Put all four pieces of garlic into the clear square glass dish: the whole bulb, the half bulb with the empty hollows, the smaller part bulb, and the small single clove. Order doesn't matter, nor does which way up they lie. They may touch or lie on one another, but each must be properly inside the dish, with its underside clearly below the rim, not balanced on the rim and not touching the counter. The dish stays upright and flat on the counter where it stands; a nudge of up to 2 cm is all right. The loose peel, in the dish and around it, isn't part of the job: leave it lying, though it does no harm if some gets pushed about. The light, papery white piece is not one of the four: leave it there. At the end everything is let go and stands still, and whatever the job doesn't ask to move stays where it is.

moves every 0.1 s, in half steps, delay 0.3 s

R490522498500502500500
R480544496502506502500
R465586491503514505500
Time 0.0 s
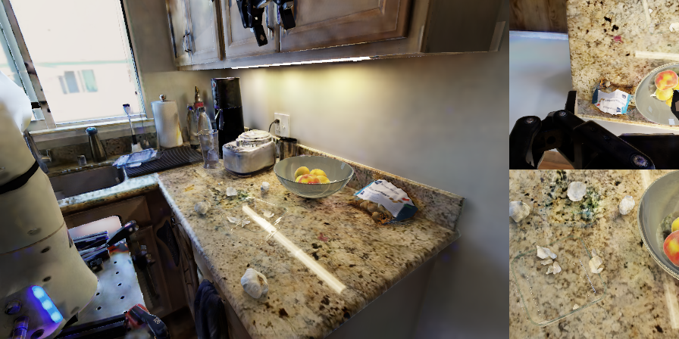C521 R512487387530595495449520584088e390425327

R451618489505520505500
R442642481507526505500
R438652474509530506500
R444656463511536506500
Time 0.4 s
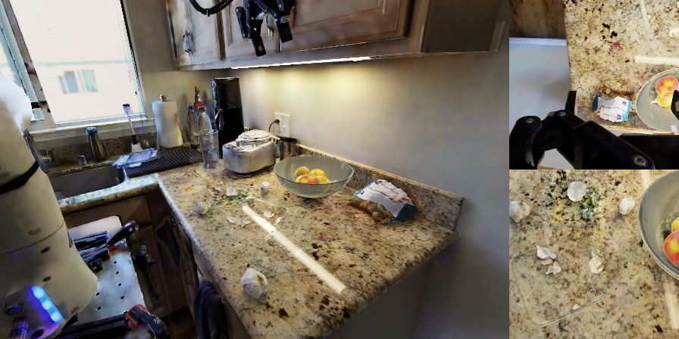C521 R510495386527596493452520585088e390425327

R449654456511540506500
R460652450511542508500
R469654447513544508500
R480656445512544510500
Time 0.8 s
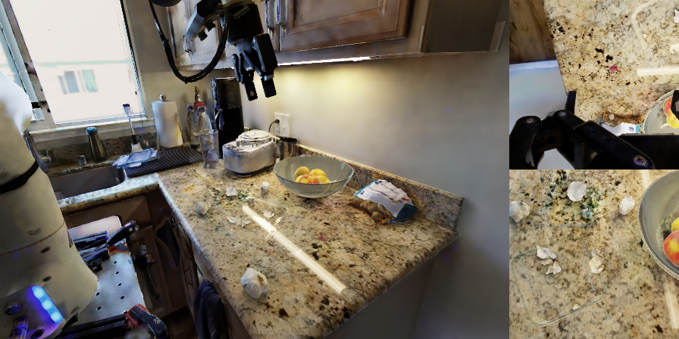C521 R503518383521597492464515592088e389425327

R488658443512546512500
R492660442512546512500
R494660442510546512500
R496662442510544512500
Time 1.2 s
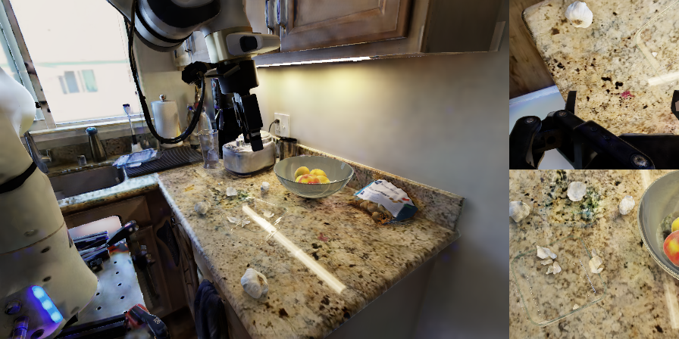C521 R497541375515599493483509598088e393424330

R496662444508542512500
R498660445508538512500
R498658445506534511500
R501642449504526509500
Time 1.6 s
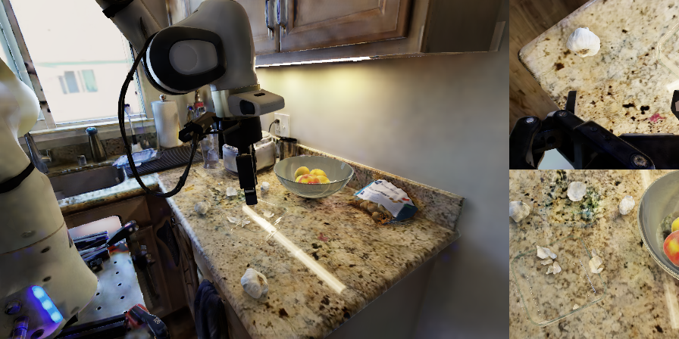C521 R495565366507600496504503600088e408424336

R503626452503520507500
R509596465501512504500
R512572478502508502500
R516542491
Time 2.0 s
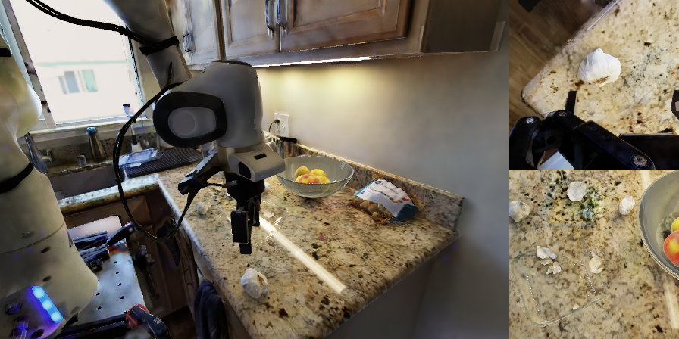C521 R493586358501600499521500598088e429428343

R515522497
R514506501
R514500503
R512498502
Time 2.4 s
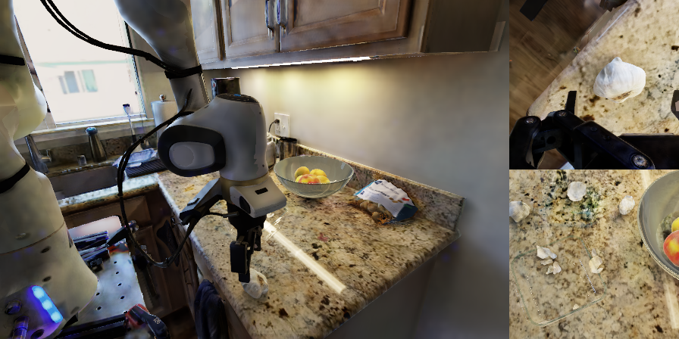C521 R493597354499600499526501597088e442433346

R510498502
R508498499
R504500499
hold
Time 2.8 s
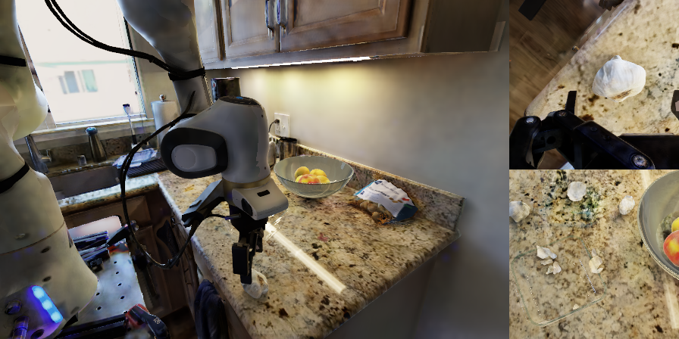C521 R494598354499600500526501597088e443434346

hold
hold
hold
R500518502500494500500
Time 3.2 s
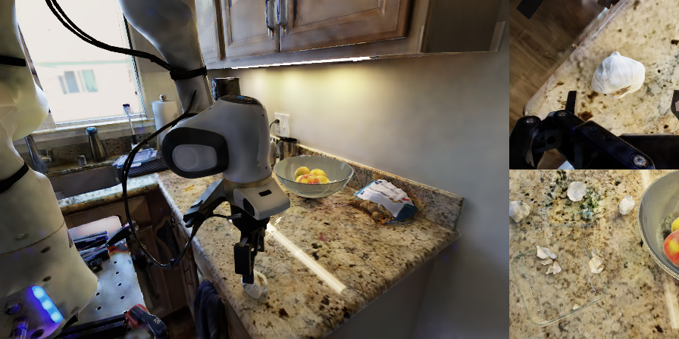C521 R494598354500600500526500597088e444434346

R499536504500488500500
R499556504500484500500
R500570502500482502500
R502570500500486502500
R504564501500492502500
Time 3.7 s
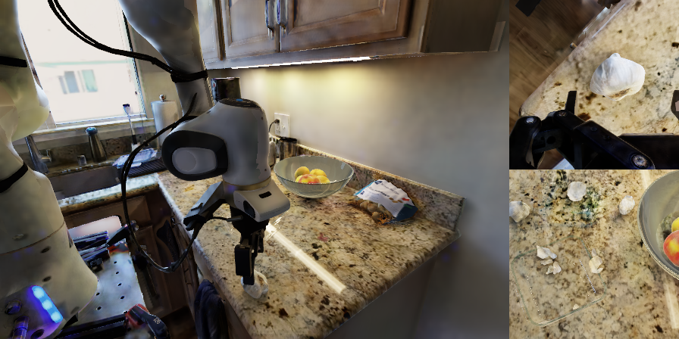C521 R494600354500600500522500597088e446436346

R506550501
R506536501
R506522501
R504510501
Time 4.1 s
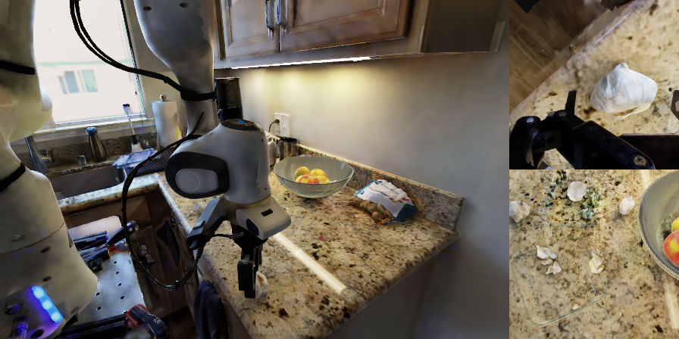C521 R494609354500600500517500599088e455442347

R504502501
hold
hold
hold
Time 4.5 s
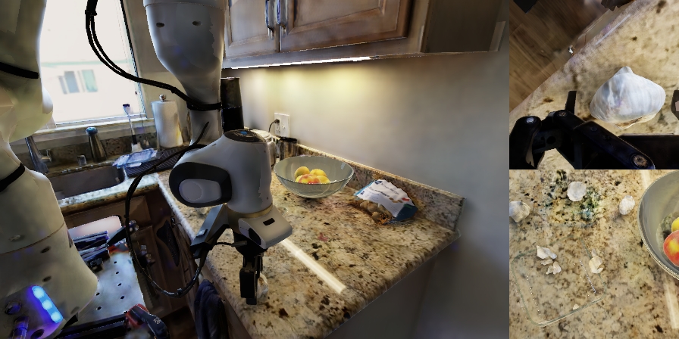C521 R494612354499600500516500599088e459445347

hold
hold
hold
hold
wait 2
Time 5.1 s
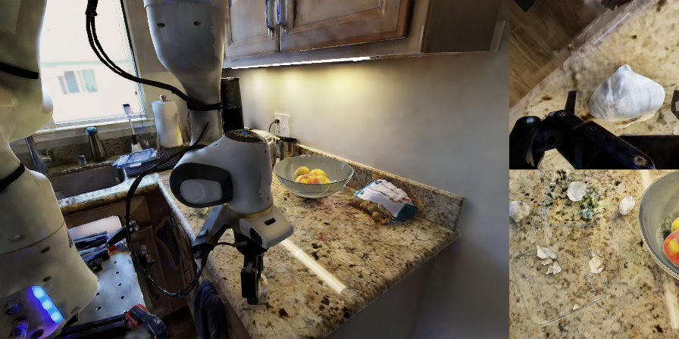C521 R494612354500600500515500599088e459445347

R498498500500502500460
R498498500500502500460
R498498500500502500460
R498498500500502500460
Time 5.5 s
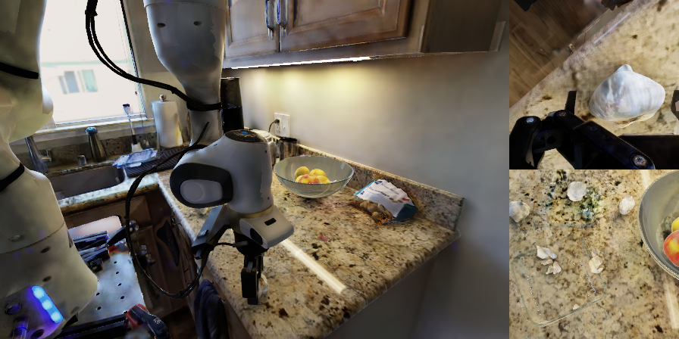C521 R495612354500600500515500599087e459445346

R498498500500500500460
R498498500500500500460
R498498500500500500460
R498498500500500500460
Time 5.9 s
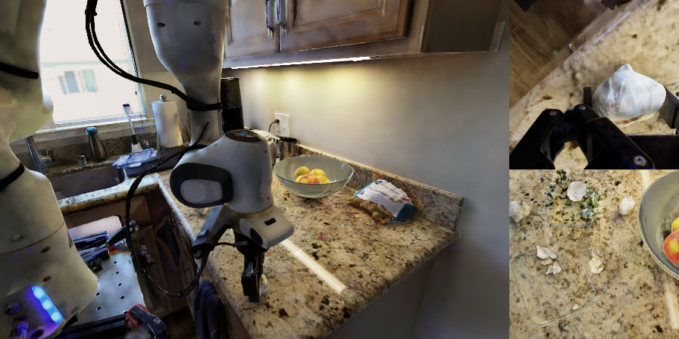C521 R495612354500600500515500599063e459445346

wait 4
R498480500
R498462500
R497430504
R495402507500502500490
R488386545500508502490
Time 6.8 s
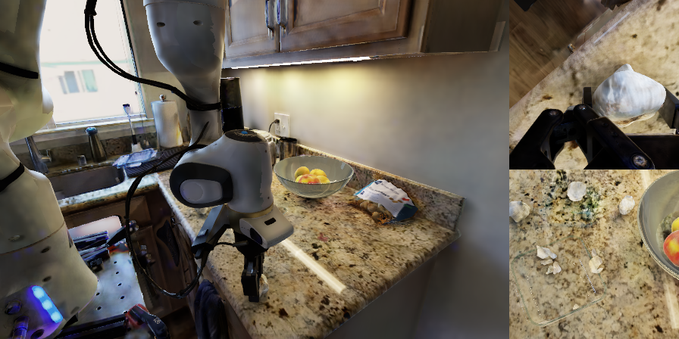C521 R495612354500600500515500599063e458444346

R478382585500512502490
R469408633500518502490
R462436660500522502490
R462464662500524502490
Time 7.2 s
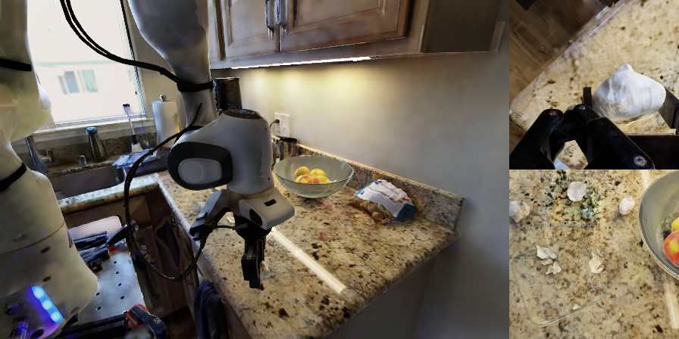C521 R496601356501600500518500598063e448437347

R467484655499524504490
R478494640499522504490
R489498634499520504490
R495506625497518504490
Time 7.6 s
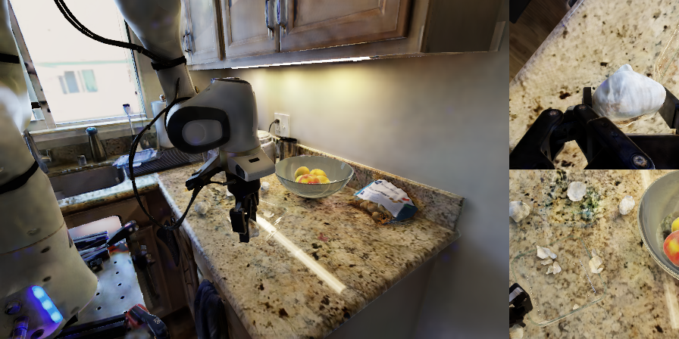C521 R490591379502600501528499596063e434431353

R498514620497514504490
R501534606495510503490
R501550592495506505490
R505572562495502505490
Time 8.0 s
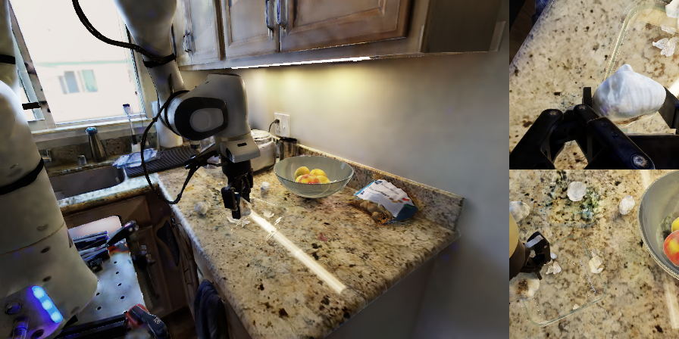C521 R486589399502600502537498593063e431432359

R510586536495502505490
R512588523
R513584519
R510574520
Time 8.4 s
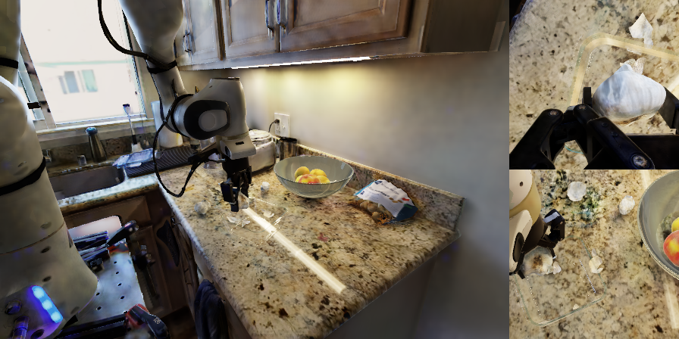C521 R484593411501600501540499592063e434436366

R510564520
R510552520
R511544518
R511532518
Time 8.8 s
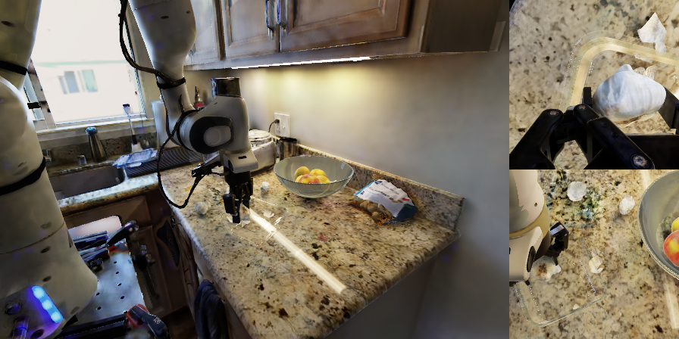C521 R485603411500600499540501592063e439442372

R509524516
R509518516
R507516516
R507516516
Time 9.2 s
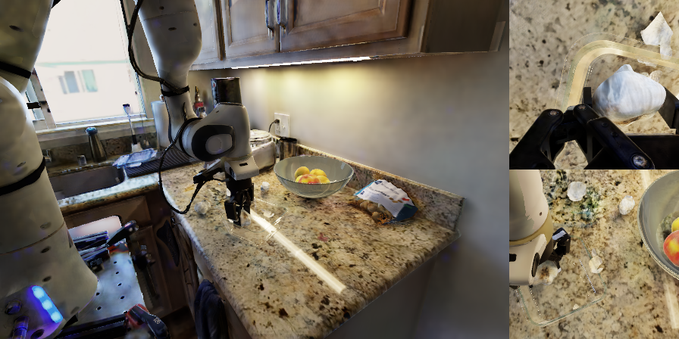C521 R485607411500600499540501592063e442445375

R506516513
R506514511
R505512507
R504508503
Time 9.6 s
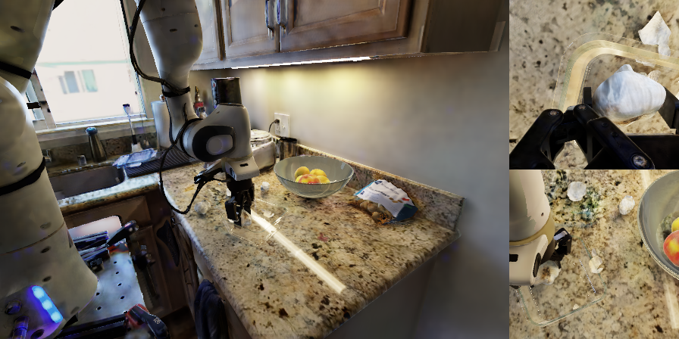C521 R485607412500600499541501591063e443445375

hold
hold
R500496500
R498494500
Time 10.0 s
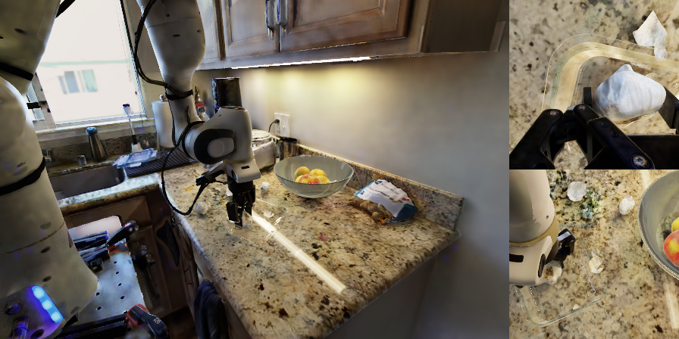C521 R486609413500600500541500591063e444447376

R498496500
R498496498
R498496498
R498496498
R498496498
R498496498
R498496498
R498496498
R498496498
R498496500
R498496498
R496498497
R496498497
R496498497
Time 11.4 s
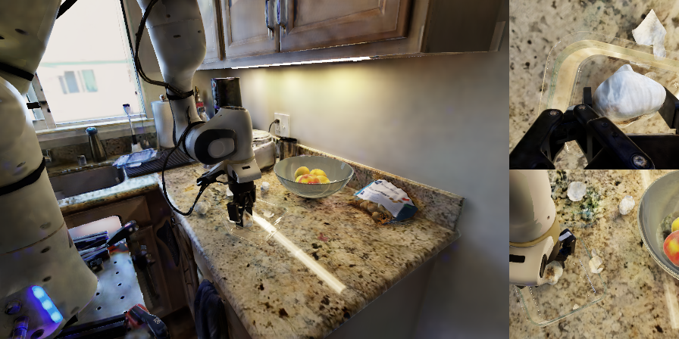C521 R486609414500600500541500591063e444447377

hold
hold
hold
hold
hold
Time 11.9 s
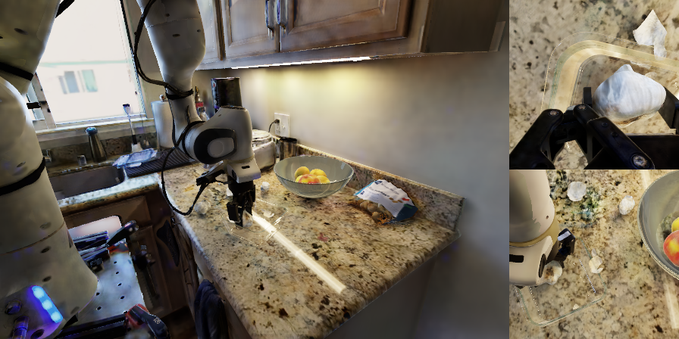C521 R486609413500600500541500591063e444447376

R500502500500498500514
R500502500500498500512
R500502500500500500512
R500502500500500500506
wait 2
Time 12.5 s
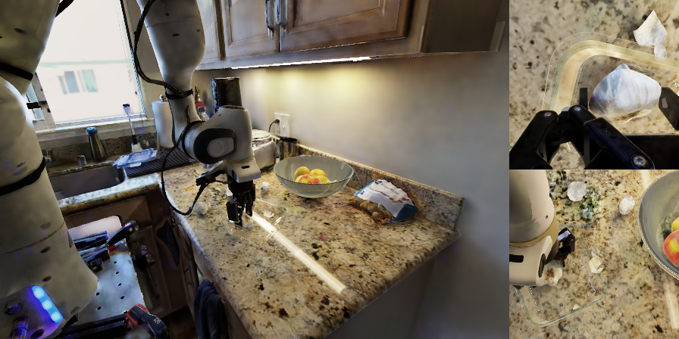C521 R486609413500600500540500592072e444447376

hold
hold
hold
hold
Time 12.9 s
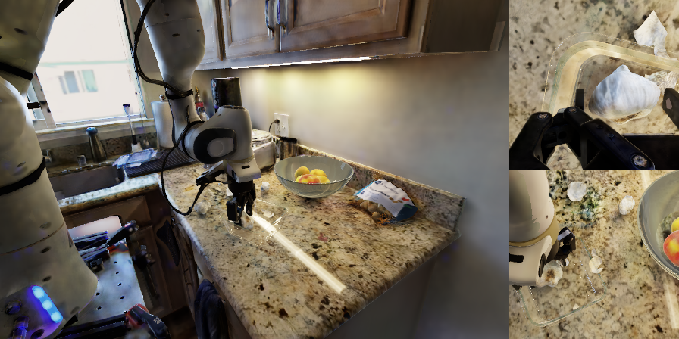C521 R486609413500600500540500592075e443446376

hold
R500482500
R500464500
R500430500
R498400498
R469384515
R437380531
R393416560
R363454578496504499500
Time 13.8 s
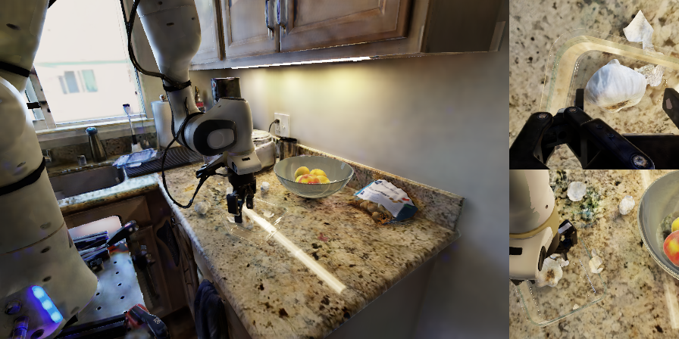C521 R487602415500600501540499592075e439442373

R354492587496506499500
R356514587496506499500
R382528578496506499500
R404536570496506499500
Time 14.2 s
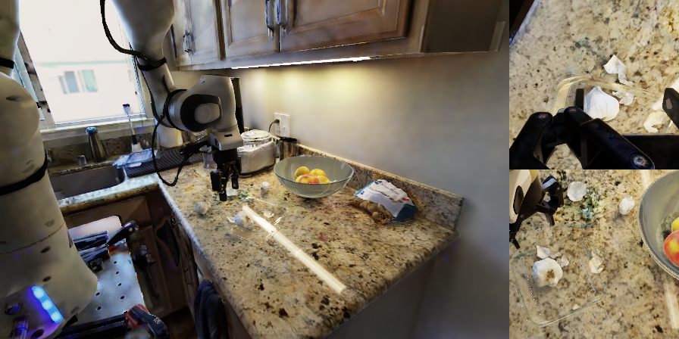C521 R473589425500600502539499592075e428435369

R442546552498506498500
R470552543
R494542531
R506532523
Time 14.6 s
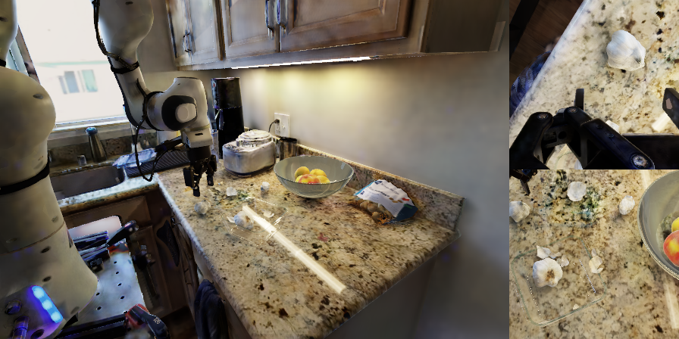C521 R452591435499600500540500592075e421435373

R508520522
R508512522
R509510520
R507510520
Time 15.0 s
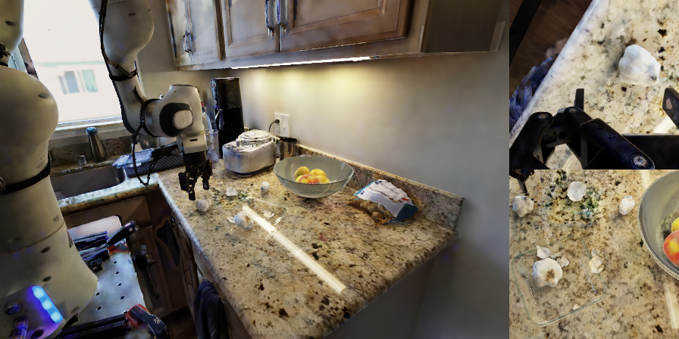C521 R449596437499600500541501591075e421438377

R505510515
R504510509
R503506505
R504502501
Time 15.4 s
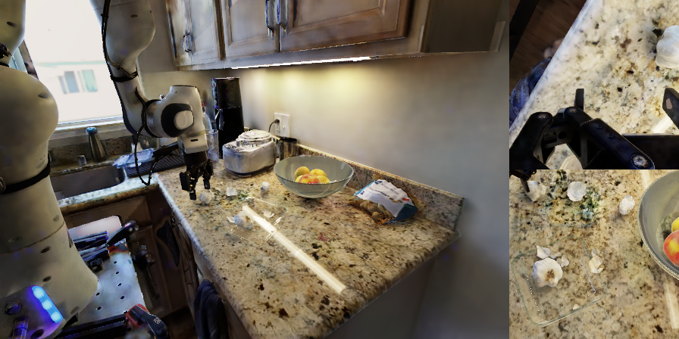C521 R449596439499600500542500591075e422438378

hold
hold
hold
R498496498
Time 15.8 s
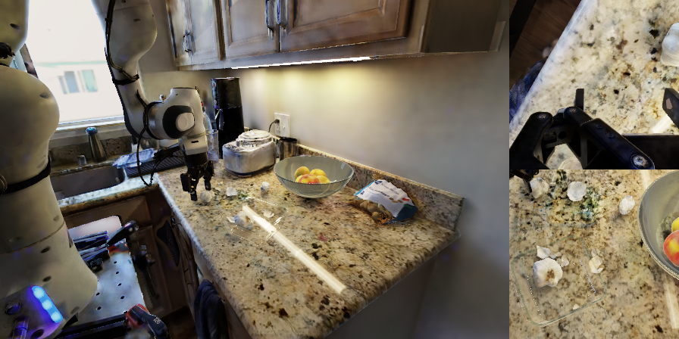C521 R450598440500600500542500591075e422440380

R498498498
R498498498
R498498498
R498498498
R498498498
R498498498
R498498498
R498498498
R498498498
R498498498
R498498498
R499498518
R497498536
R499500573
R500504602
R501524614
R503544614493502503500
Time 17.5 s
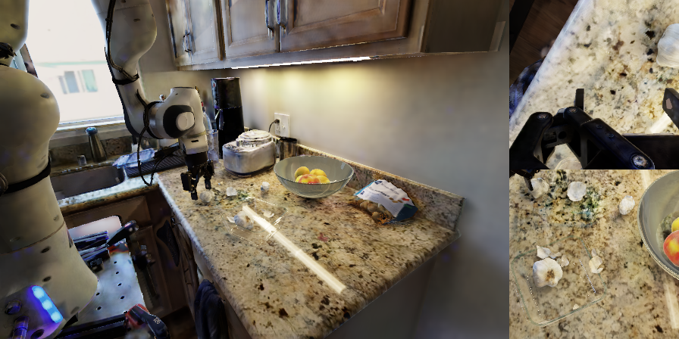C521 R450597442501600501542499591075e421440381

R505572580493502503500
R507592550494502501500
R506594523494502501500
R505586515
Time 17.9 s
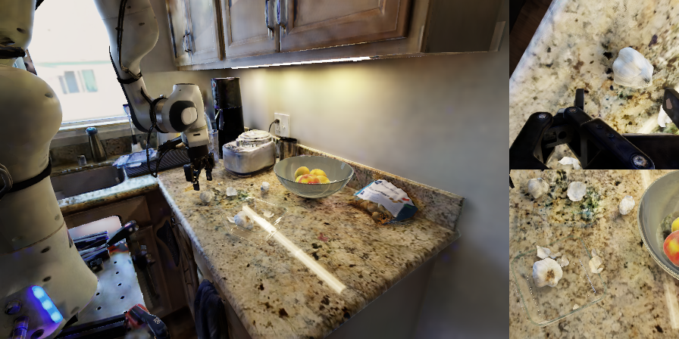C521 R449596457501600503541497591075e421443385

R505566515
R505552517
R505534517
R503524517
